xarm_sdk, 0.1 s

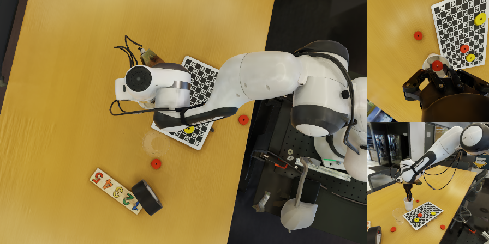R 662 80 111, 0 -2 -100, -93 37 0, 36. Camera 488 219 1473, 3 -7 -100, -94 -35 0
arm.set_servo_cartesian([661.6, 80.2, 111.5, -179.7, -0.9, -111.5])
arm.set_gripper_position(366)

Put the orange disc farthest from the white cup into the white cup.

arm.set_servo_cartesian([666.7, 80.6, 97.3, -180.4, -0.2, -110.0])
arm.set_gripper_position(255)
